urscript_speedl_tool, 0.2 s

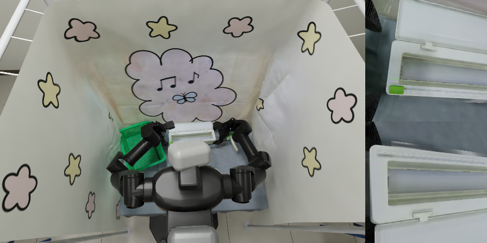R 242 1430 590, -50 87 -4, -9 0 100, 89. L -97 1376 563, 33 94 8, 21 1 -98, 92. Camera 1447, 1 89 45, 100 -1 0

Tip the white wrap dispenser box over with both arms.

speedl(in_tool([0.000, 0.000, 0.000, 0.00, 0.00, 0.00]), a=5) # right
rq_move(77) # right
speedl(in_tool([-0.002, 0.001, 0.000, 0.00, 0.00, 0.00]), a=5) # left
rq_move(0) # left
